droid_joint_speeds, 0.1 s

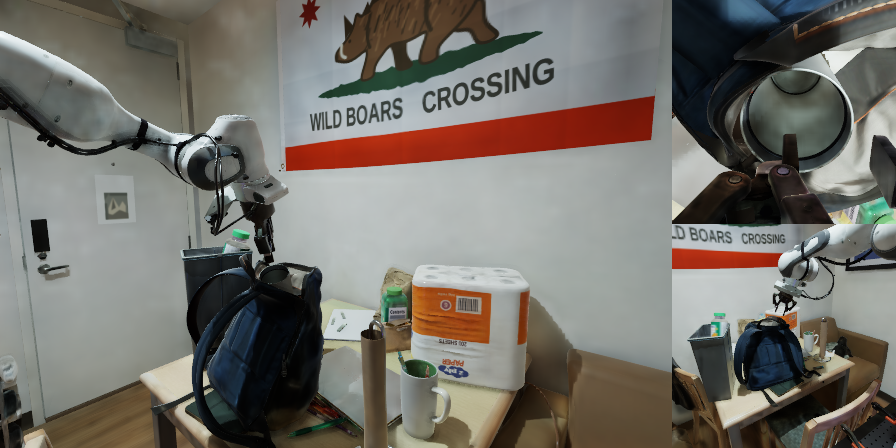R joints 2 14 -1 -97 15 132 36, 723 49 402, 36 20 -91, 62 68 40, 44. Camera 220 -627 567, 74 66 -11, 66 -75 -2

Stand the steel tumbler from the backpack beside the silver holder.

[0.00, -0.01, 0.00, 0.00, 0.00, -0.01, 0.00, 0.50]
